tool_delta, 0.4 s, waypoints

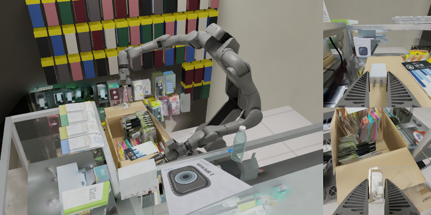R -270 1208 1862, 6 84 -54, -100 5 -3, 43. L -74 1222 1191, -88 37 -29, -31 0 95, 49. Camera 1443, 0 56 83, 100 0 0

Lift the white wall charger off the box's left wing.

R503497494500500500501 L500500500500500500495
